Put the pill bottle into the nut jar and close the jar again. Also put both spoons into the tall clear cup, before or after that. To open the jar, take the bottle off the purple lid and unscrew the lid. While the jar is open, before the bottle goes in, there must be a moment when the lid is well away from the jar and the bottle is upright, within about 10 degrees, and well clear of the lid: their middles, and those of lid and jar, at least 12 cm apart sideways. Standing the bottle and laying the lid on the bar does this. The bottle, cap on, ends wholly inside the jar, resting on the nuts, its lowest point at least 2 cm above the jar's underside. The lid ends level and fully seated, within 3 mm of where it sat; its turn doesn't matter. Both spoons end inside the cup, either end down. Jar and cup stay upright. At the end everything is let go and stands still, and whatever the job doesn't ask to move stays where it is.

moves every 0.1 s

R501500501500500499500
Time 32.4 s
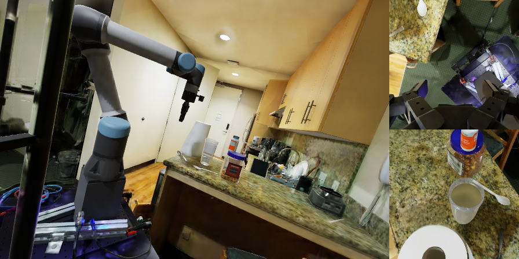C507 R484519477496600500502501400085

R504501502499498495500
R509501505499497490500
R514502508498495484500
R518501512498493478500
R520498517498492473500
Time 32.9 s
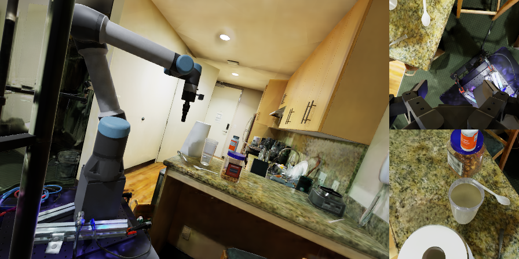C507 R487519478509600499506499400085

R520494521499491468500
R519488524500492465500
R515483525502492463500
R511477525504493463500
R505474524506494465500
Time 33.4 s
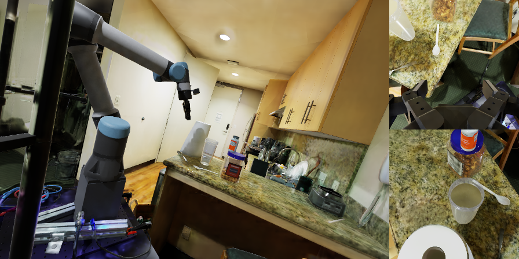C507 R493515486544590502514496401085

R500472521507496468500
R496473518508497472500
R494477513507498477500
R494483509506499483500
R495490505504499489500
